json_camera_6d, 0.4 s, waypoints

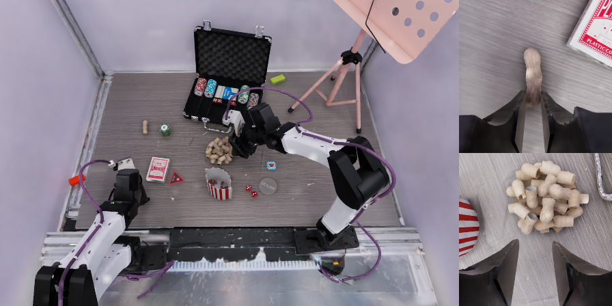R 22 -18 988, -70 10 70, 36 -81 47, 38. L -316 142 978, -22 -19 96, 94 -30 16, 18. Camera 955, 0 -47 -88
{"right": {"position": [0.022, -0.018, 0.988], "rotation": [-0.613, -0.583, -0.533, 0.357, -0.807, 0.471], "gripper": 0.038}, "left": {"position": [-0.316, 0.142, 0.978], "rotation": [-0.257, -0.935, -0.242, 0.940, -0.300, 0.161], "gripper": 0.018}}

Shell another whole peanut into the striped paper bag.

{"right": {"position": [0.031, 0.018, 0.908], "rotation": [-0.327, -0.502, -0.801, 0.163, -0.864, 0.476], "gripper": 0.038}, "left": {"position": [-0.271, 0.106, 0.923], "rotation": [0.062, -0.932, -0.356, 0.995, 0.085, -0.051], "gripper": 0.015}}
